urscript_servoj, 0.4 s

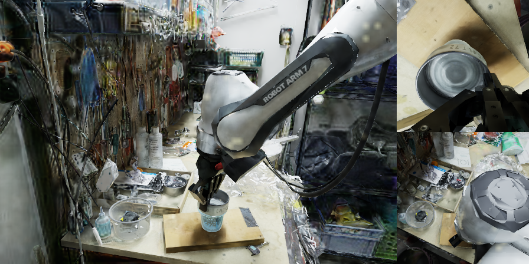R joints 5 3 -1 -131 -1 144 3, 555 43 106, 13 0 -99, -2 100 0, 4. Camera 209 528 506, 57 -75 -32, -79 -61 2
servoj([0.0910, 0.0582, -0.0134, -2.2855, -0.0191, 2.5066, 0.0564])
rq_move(243)

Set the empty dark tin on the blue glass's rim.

servoj([0.0886, 0.0640, -0.0131, -2.2826, -0.0072, 2.5056, 0.0371])
rq_move(130)
